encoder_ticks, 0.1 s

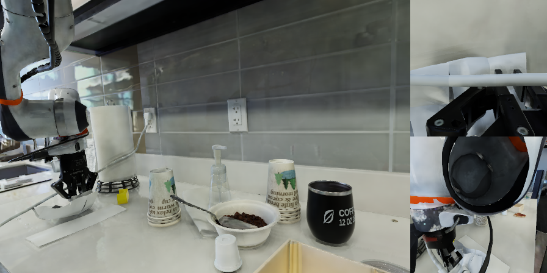R joints 19 26 35 -122 -26 144 147, 470 -337 24, 2 -2 -100, 25 -97 3, 18. Camera -311 -142 275, 72 -69 -9, -70 -72 -6
2268,2339,2445,655,1758,3682,3716,18

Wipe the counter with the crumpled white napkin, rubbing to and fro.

2204,2291,2460,564,1790,3711,3660,18
